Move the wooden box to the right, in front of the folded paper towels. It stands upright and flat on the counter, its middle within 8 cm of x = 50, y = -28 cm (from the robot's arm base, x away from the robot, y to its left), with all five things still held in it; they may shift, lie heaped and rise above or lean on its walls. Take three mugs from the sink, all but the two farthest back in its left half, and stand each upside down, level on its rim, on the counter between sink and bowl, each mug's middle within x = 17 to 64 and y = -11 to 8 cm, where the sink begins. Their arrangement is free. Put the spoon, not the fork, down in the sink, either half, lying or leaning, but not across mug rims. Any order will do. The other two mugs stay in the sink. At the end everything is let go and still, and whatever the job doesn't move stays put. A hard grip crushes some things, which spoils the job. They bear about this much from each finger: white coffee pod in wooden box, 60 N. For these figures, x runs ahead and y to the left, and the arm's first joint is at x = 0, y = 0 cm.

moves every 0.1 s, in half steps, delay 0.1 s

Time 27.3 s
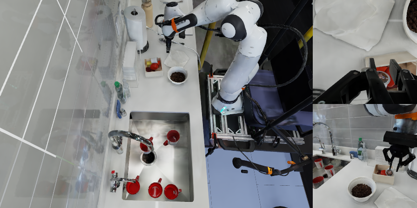C563 R520780499500599490496490401026e591655432

R512526593490500503500
R508526581493498501500
R508528585493498501500
R509528590490500503500
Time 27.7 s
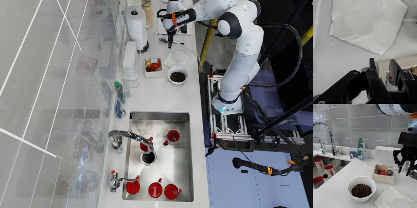C563 R523780510499599487493487401026e589657437

R512528598490500503500
R508526585492500503500
R509528588492500503500
R509530590492500503500
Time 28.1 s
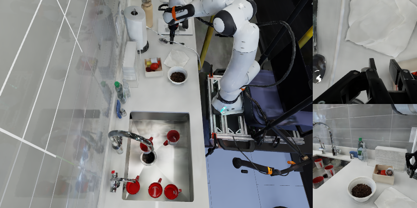C563 R527782521499599485490485402026e587661444

R511530600492500503500
R508528585492498503500
R510530591492498503500
R512532593492500503500
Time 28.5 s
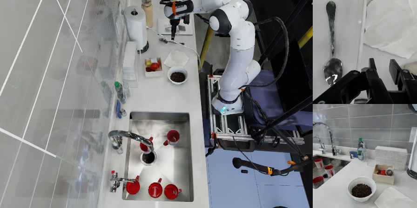C563 R530782533499598482488482402026e586666451

R514532603491500505500
R509532588493500506500
R507546587491500505500
R507560587492500503500
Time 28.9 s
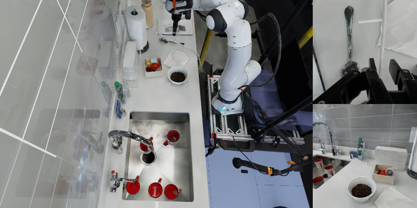C563 R533783544498598480485480403026e584672458

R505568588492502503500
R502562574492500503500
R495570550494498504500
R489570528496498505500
